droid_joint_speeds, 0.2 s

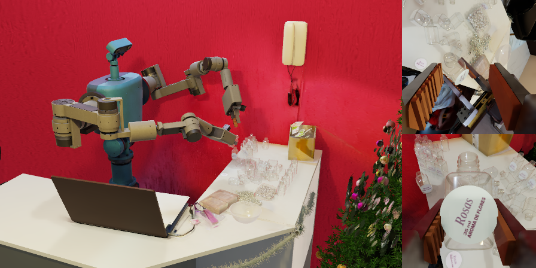R joints -1 76 -53 122 39 -43, 568 -19 158, 39 74 -54, 90 -44 4, 28. L joints -22 95 -37 -112 66 -79, 573 34 231, 39 -52 -76, 43 -63 65, 34. Camera 1028 -1679 821, -32 88 -34, 94 34 0

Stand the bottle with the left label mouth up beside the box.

[-0.02, -0.11, -0.10, 0.27, -0.25, -0.34, 0.63, 0.00, 0.00, 0.00, 0.00, 0.00, 0.00, 0.50]
